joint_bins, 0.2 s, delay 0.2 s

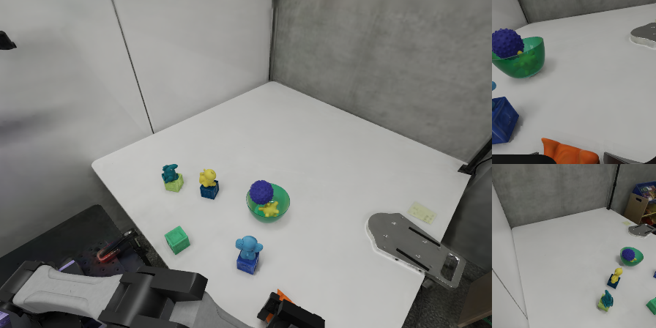R joints -57 164 113 -18 -71 -56, 400 -348 26, 86 42 -30, 37 -91 -20, 74. Camera 168 -418 741, 52 50 -69, 70 -71 1

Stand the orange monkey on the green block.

128 128 128 128 129 128 238
